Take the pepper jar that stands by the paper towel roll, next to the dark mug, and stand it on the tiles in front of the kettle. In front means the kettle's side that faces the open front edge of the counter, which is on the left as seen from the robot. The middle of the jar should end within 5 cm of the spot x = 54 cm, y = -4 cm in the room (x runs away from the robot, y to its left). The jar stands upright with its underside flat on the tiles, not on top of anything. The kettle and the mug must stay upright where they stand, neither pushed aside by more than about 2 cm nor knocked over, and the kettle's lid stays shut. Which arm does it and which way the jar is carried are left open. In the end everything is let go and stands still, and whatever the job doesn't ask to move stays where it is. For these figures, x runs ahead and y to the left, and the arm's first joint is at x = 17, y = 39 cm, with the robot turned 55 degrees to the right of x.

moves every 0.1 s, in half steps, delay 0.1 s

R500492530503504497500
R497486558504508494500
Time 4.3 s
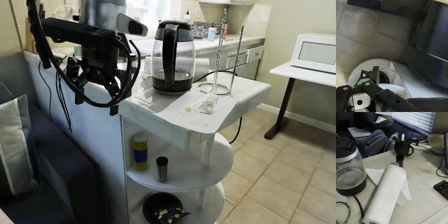C526 R461553357485598489407490536087e406446272

R496474605508514491500
R493466644511518490500
R492464668513520487500
R493464678513522487500
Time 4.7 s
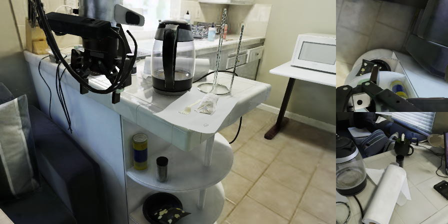C526 R460550369490599495409493541087e407445276

R495468682511524490500
R495470682511524490500
R495472683513524489500
R496474685513526489500
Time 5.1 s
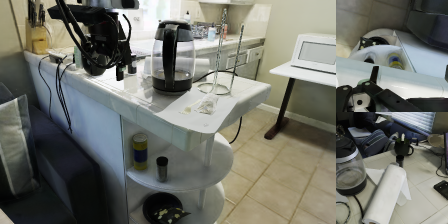C526 R459544393498600502413497550087e412443288

R498478685514526487500
R502480683514526485500
R504484683512524485500
R502484683512524485500
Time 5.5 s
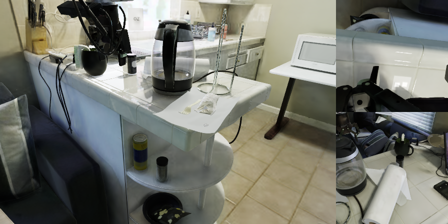C526 R458540418505599510420498560087e418443302

R503488687511520488500
R504492689509518489500
R504496691509518489500
R504500691509518489500
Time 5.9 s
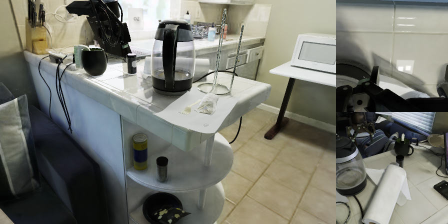C526 R457538443513598515426499567087e424446318

R504504689507518489500
R503508687505518490500
R506512682505520490500
R507514681506520487500
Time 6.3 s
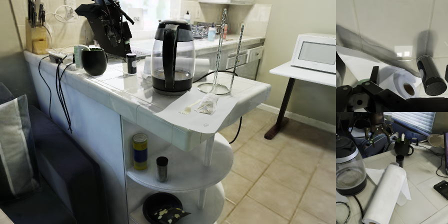C526 R455538468519596520430499572087e430456337

R510516659504518488500
R510516638504516488500
R511510594501512491500
R513504557502510493500
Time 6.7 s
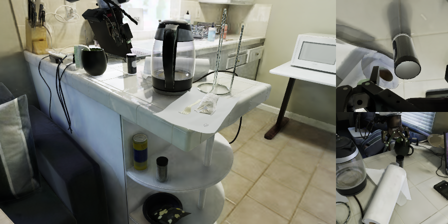C526 R454541489524595522435499576087e431470354

R514496529500508494500
R513490514498506494500
R511490507498504494500
R508492504498504494500
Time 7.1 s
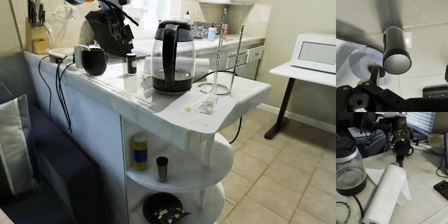C526 R455542494525594522437498578087e431476360

R505498502
R503502501
hold
hold
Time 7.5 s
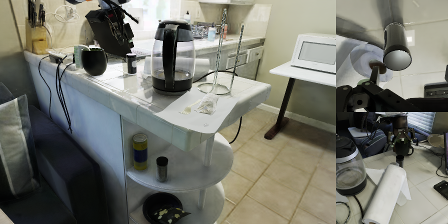C526 R456541494527594521438500578087e430477361

hold
hold
hold
hold
R500524477500500500483
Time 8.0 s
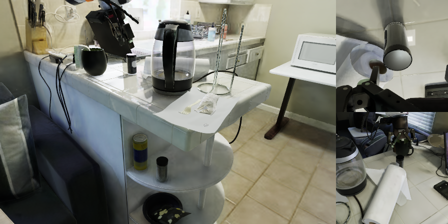C526 R456541494527594521438500579087e430478361

R503550454500500500483
R510574461500498500486
R518584473
R520576485
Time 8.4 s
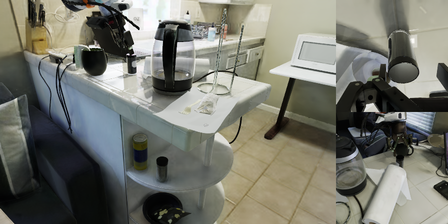C526 R457548492527594519438502579070e430477360

R517564494
R511548501
R508536504
R504524505
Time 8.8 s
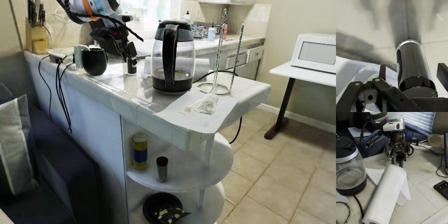C526 R460558491528594519438503579070e432478360

R503514503505500502500
R501508504505500502500
R501506504505500502500
R501504504505498502500
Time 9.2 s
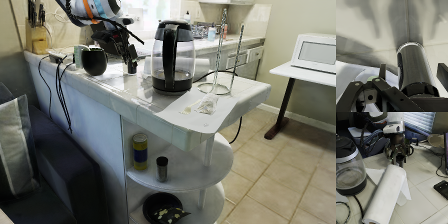C526 R460560491528594518439503579070e432478361

R501504504505498502500
R499504504505498502460
R498506501504498501460
R497506497503498501460
R496502495501500502460
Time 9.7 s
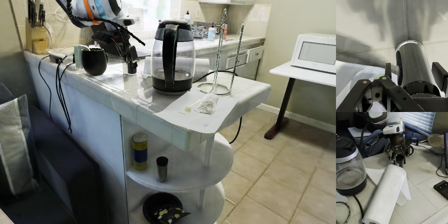C526 R461560492527594521438501579053e432478361

R497498492500500500460
R497500492498500501460
R497500492498500501460
R497500492
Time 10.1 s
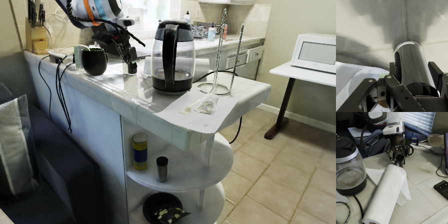C526 R460560492527594521438500578047e432478361

R498500494
R501502496
hold
hold
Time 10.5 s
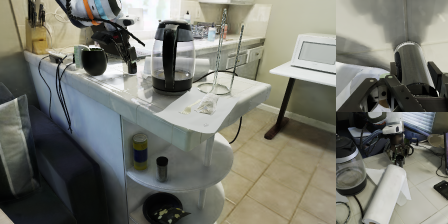C526 R460560491527594521438500578045e432477360

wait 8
R496478493
R492454490
R491430461
R489406438
R497416399504502501490
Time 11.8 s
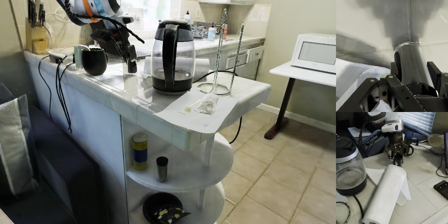C526 R460557489527594519438502579044e432475358

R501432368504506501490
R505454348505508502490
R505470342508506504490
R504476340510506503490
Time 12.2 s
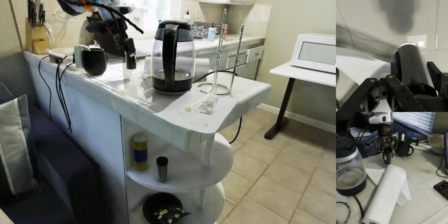C526 R462550472529594516441504580044e431461345

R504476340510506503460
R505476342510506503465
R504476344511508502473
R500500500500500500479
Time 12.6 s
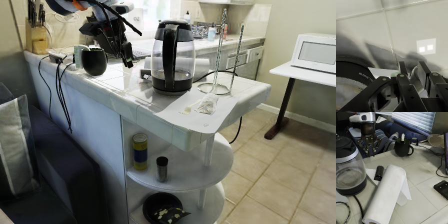C526 R464550451529595514443505582022e428451330

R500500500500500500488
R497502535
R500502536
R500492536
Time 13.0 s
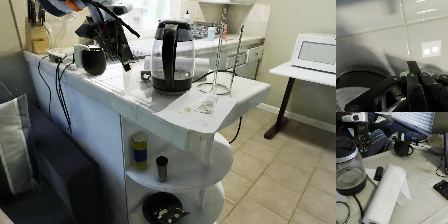C526 R465551441529595512445507583000e426447323

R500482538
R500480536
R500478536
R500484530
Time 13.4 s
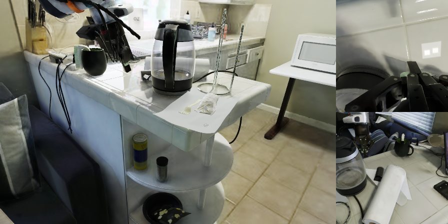C526 R465551442529595512444506583000e426448324

R501492521
R501498510
R503500503
hold
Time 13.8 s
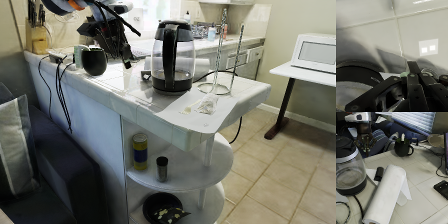C526 R465549445529595514444505583000e427449325

hold
hold
hold
hold
R497476503499510504540
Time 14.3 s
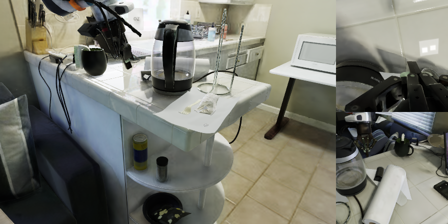C526 R465550446529595514444505583000e427449326

R497452510500520506540
R500430532502534512540
R504418549503542516540
R509438558502546518540
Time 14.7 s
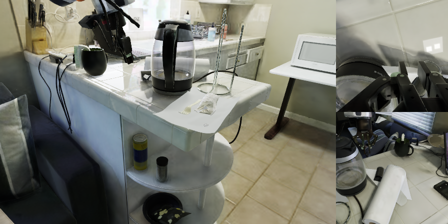C526 R465543447528595510453504588026e427449327

R513466563502548518540
R520492569500550519540
R524506576501552521540
R529510583501552521531
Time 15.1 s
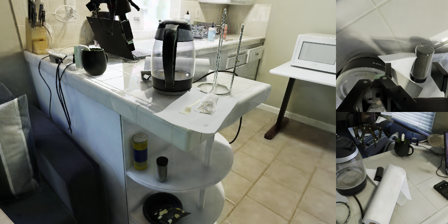C526 R467535453523597505475501597061e429453333

R532508588503552520522
R529506583502546518513
R525504578501540516505
R516504558501528510500
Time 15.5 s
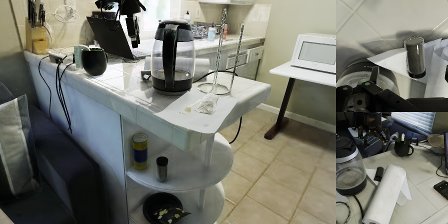C526 R471535462515599501498500600088e433461345

R510504541503518508500
R505502528502510506500
R501500516501506504500
R504498511503506503500
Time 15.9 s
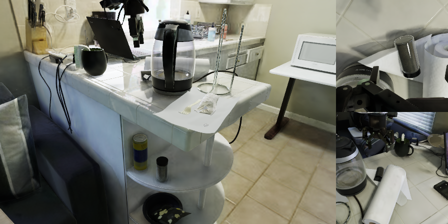C526 R473536467512599499506500600088e435467351

R503500509503504503500
R504502505
R503504503
R503504501
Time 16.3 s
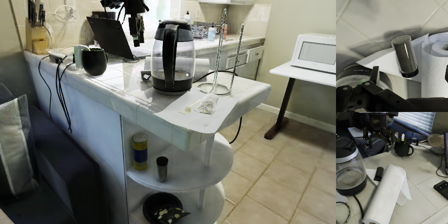C526 R473535468511599500507499600088e436468352

hold
hold
hold
hold
R497508499501496491473
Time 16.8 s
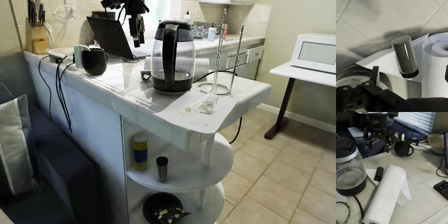C526 R473536468511599500508499600088e436469352

R493518498500490483473
R485530494501482472477
R483538489502476461486
R480540479501474455500
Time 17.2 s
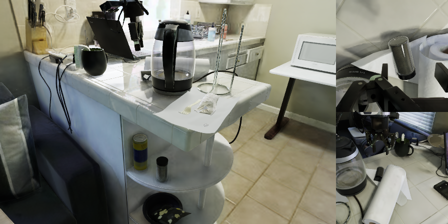C526 R472539470517599501504498600063e434468352

R479538471501472453500
R481534464501472453500
R483532462501470453500
R485526463503474459500
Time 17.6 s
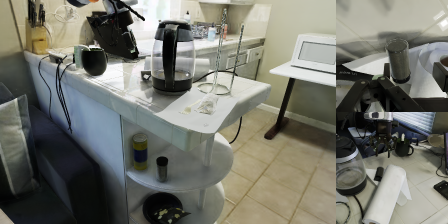C526 R469546470536593505491498600060e429465350

R486522465503476465500
R491510469502482476500
R497500473501488485500
R500492477501490491500
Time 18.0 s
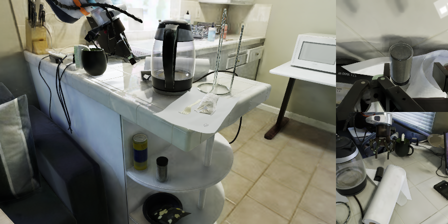C526 R467550468549587509482500598060e426462347

R500490483502492493500
R499490485502492493500
R497492486502492493500
R497496486500494494500
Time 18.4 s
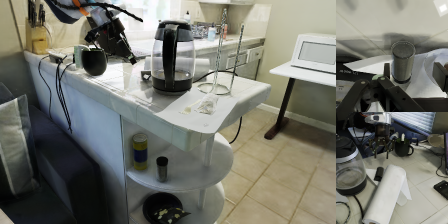C526 R467549467550586510481500598060e425461346

R495502487
R497504491
R499504496
hold
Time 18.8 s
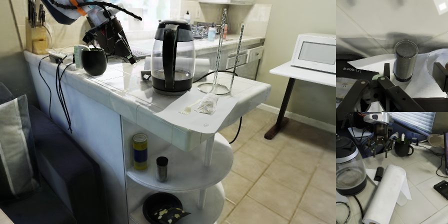C526 R466549465552585511479500598060e425459344

R503502503
R501500504
R501500504
R499500504
R499500504
R499500504
R499500504
R499500504
R515526507
R529546509
R531552510
R534558512
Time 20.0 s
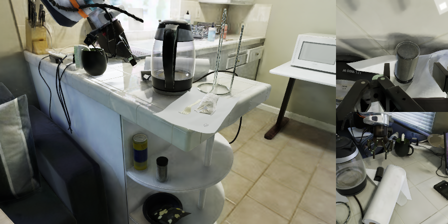C526 R468551465552585511479500598060e425460345

R531554510
R529548509
R522534509
R520528510
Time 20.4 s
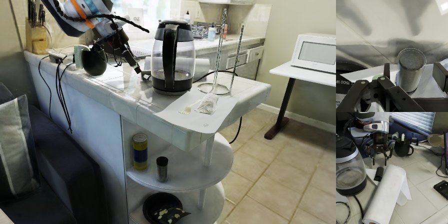C526 R472559466552585511479501598060e426462348

R518524509
R518522509
R518522509
R514518510
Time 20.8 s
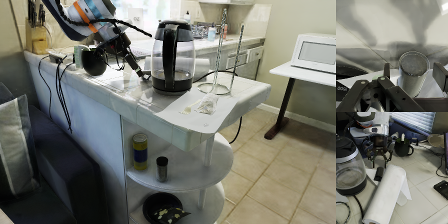C526 R474562466552585511479501598060e427463349

R514518510
R514518510
R514516510
R514514510
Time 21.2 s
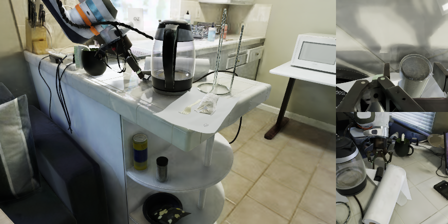C526 R475563466552585511479501598060e427464349

R512510511
R510508511
R510506509
R510506509
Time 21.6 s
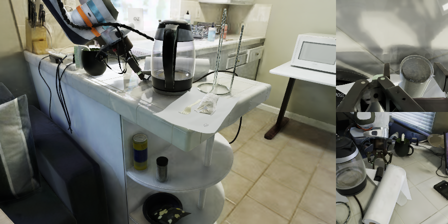C526 R475565467552585511479501598060e428465350

R509506508
R507506508
R504504505
R501502504
hold
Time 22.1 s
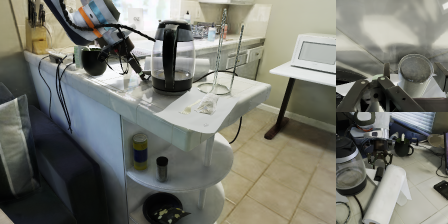C526 R477565467552585511479500598060e428466351

hold
hold
hold
hold
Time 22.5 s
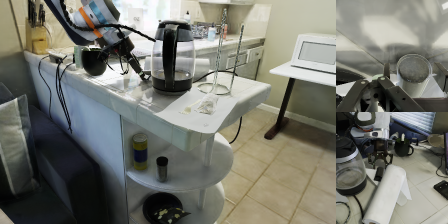C526 R477565468552585511479500598060e428466351

hold
hold
R499500498500500500460
R499500498500500500460
R499500498500498500460
